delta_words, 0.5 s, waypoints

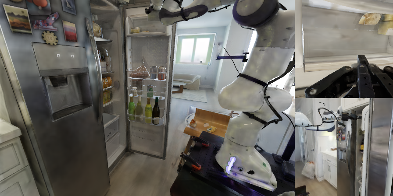R 36 -318 1037, -6 12 99, -100 6 -7, 0. Camera 1254, 1 30 95, 100 -2 0

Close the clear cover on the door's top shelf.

R left 10 up 68 away 20 tipaway 7 cw 2 tipleft 4
